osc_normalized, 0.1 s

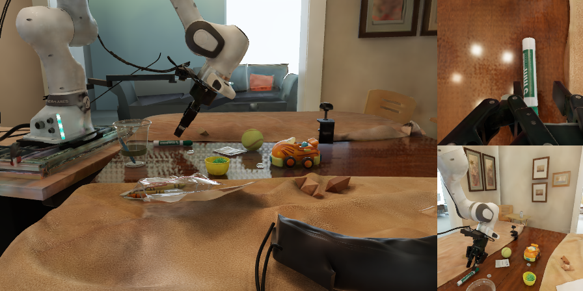R 350 36 47, -53 -14 -83, -26 97 0, 40. Camera 724 -949 273, -24 94 -25, 97 24 -1

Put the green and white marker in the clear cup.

[0.000, 0.000, 0.000, 0.000, 0.000, 0.000, 0.10]
